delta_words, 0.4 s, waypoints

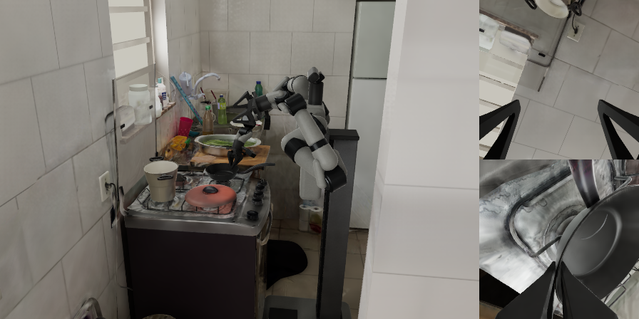R -39 768 1996, -28 88 -38, -54 -47 -70, 6. L -14 380 1549, -91 37 17, -2 38 -93, 89. Camera 832, 0 34 94, 100 0 0

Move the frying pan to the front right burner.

R left 1 down 3 away 1 tipaway 0 close 6
